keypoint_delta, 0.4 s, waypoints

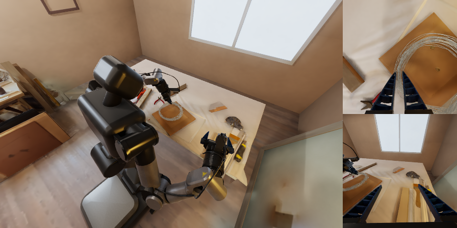R 259 606 361, 38 24 89, 92 -3 -38, 101. L -3 763 795, 42 91 -2, -4 0 -100, 15. Camera 825, 0 76 66, 100 0 0

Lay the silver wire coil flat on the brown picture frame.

L526532480499500511500500480
